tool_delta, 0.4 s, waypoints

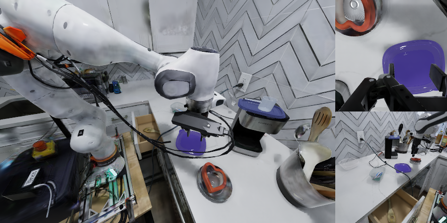R 117 368 326, 8 100 5, -88 5 48, 55. Camera 515, -1 57 82, 100 2 0

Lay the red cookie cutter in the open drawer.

R589429503493506437499
